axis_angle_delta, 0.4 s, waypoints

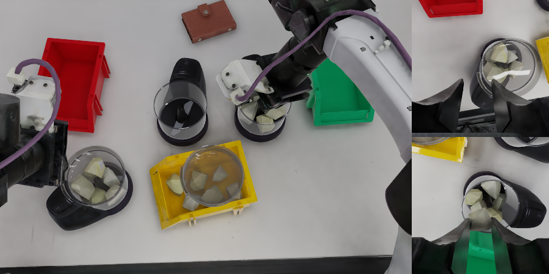R 347 -101 154, -13 42 -90, 90 44 8, 30. L 230 263 172, 57 -10 -81, -18 -98 0, 40. Camera -1 13 868, 36 0 -93, -1 -100 0

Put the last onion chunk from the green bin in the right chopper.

right position: 0.2 1.8 -0.9; rotation: -0.50 -0.84 -0.20 2.3; gripper: 2.5
left rotation: -1.00 -0.01 0.01 0.1
